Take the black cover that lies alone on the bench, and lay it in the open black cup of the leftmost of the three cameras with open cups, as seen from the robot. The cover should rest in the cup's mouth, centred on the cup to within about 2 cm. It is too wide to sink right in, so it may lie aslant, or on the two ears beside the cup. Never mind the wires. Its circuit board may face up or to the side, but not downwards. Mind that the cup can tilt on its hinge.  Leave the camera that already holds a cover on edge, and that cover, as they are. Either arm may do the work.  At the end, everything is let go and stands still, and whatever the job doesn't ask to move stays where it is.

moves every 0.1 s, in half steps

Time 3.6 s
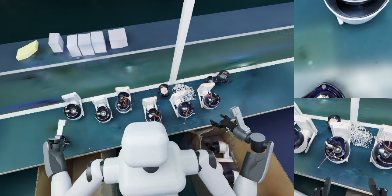C558 R604738364461556573589503546070e602730247 L354802348479591536598521503009e404738252

L500500500500500500492
L500500500500500500492
L498486499
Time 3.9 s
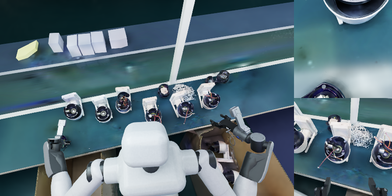C558 R604738364461556573589503546070e602730247 L354802347479591535598521503009e404738252

L498476499
L498466501
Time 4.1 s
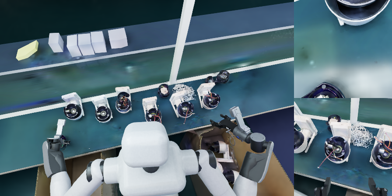C558 R604738364461556573589503546070e602730247 L354799347479591535598521503009e403737251

L499468502
L499480502
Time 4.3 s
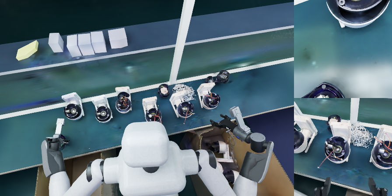C558 R604738364461556573589503546070e602730247 L354797348479591536598521503009e402736251

L499492502
hold
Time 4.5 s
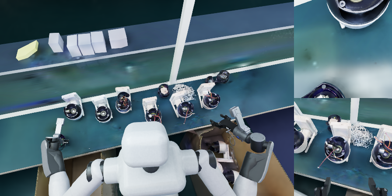C558 R604738364461556573589503546070e602730247 L354796348479591536598521503009e402736251

hold
L514484510503504497492e494492498
L553448532508518488492e478472496
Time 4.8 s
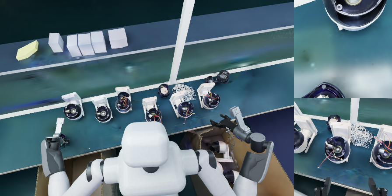C558 R604738364461556573589503546070e602730247 L357794349483591538598518501009e401734251

L608402557511536478492e461448497
L673366563511554470492e447428503
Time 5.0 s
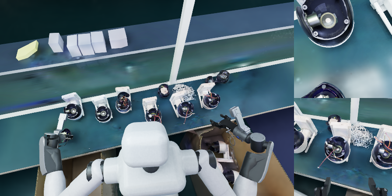C558 R604738364461556573589503546070e602730247 L371783355499590543599507487009e397729251

L734354542505568462492e442414512
L776362498495580459492e444410521
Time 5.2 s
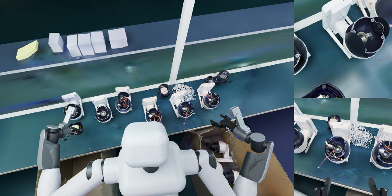C558 R604738364461556573589503546070e602730247 L398768359525588541592492462009e391720252

L783382446487584461492e449412531
L752406403479578467492e461424534
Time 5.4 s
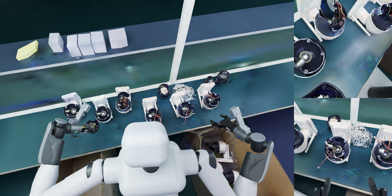C558 R604738364461556573589503546070e602730247 L427756352548584525575476438009e386712256

L690432391478564475492e471442533
L614460419484540485492e483464522
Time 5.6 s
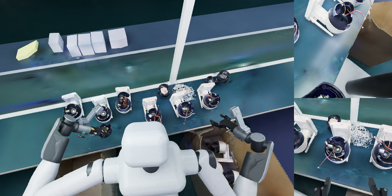C558 R604738364461556573589503546070e602730247 L442751343557581511561467428009e384707258

L542486464493516496492e493484508
L507498492
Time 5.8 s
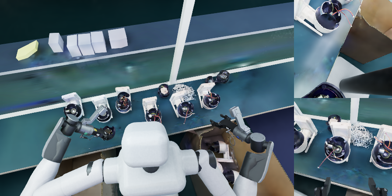C558 R604738364461556573589503546070e602730247 L447749339559580505555464425009e383705259

hold
hold
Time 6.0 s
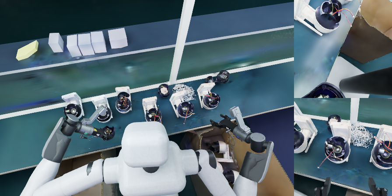C558 R604738364461556573589503546070e602730247 L447749339559580504555463425009e383705259

hold
L501500502e500502500
L501500504503500497492e500504500
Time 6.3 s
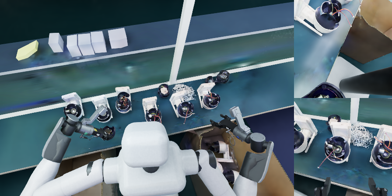C558 R604738364461556573589503546070e602730247 L447749339560580505555464425009e383706259

L499500510504500495492e502510499
L497500516504498493492e504516501
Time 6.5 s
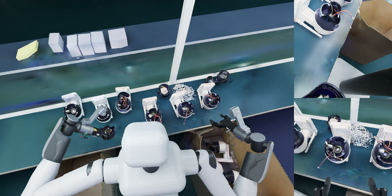C558 R604738364461556573589503546070e602730247 L447749340561579506554464424009e384707259

L500500521507498492492e504520501
L503500524509500490492e506524502
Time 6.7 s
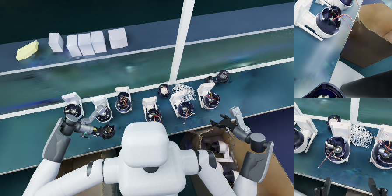C558 R604738364461556573589503546070e602730247 L448749342563577507553464423009e384709259

L504500530512500489492e507530504
L507500533514500487492e508536509
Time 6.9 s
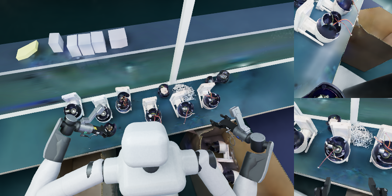C558 R604738364461556573589503546070e602730247 L448749344566574510551465421009e385712260

L510500536514502487492e509540513
L515500540515504486492e509542519
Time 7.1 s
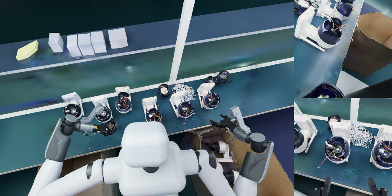C558 R604738364461556573589503546070e602730247 L449749347569572513549467420009e385715261

L522498544518506482492e510544524
L531498544518508482492e512548531
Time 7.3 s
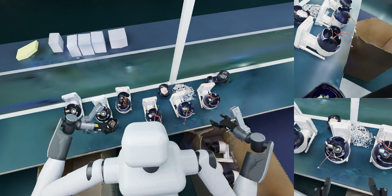C558 R604738364461556573589503546070e602730247 L452749352574565515544470416009e387720263

L536496546518510482492e513550539
L546492549520514483492e513548548
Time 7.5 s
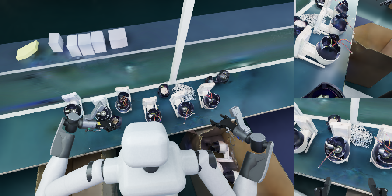C558 R604738364461556573589503546070e602730247 L456749356579560516539473412009e388725267

L554490549522516483492e515546555
L563488548523520484492e515542561
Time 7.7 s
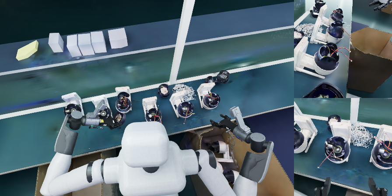C558 R604738364461556573589503546070e602730247 L462748361583554515532478408009e389729273

L571488544523522484492e517538570
L577486542524526488492e517530576
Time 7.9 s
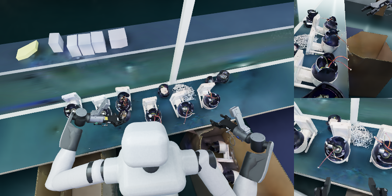C558 R604738364461556573589503546070e602730247 L469748365586549512523484404009e391732280

L585484538526528491492e519524585
L588482532525532493492e520514589
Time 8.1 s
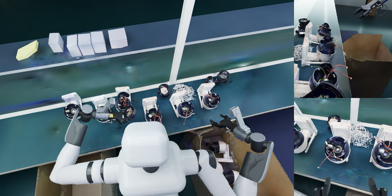C558 R604738364461556573589503546070e602730247 L478746368589545507512493401009e393735288

L590484527526532495492e520506594
L590486520527534500492e520496595
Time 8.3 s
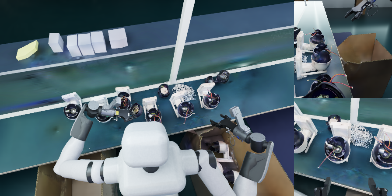C558 R604738364461556573589503546070e602730247 L486745370590544501500502400009e395735297

L590490514526536504492e521484598
L585494508527536508492e522474596
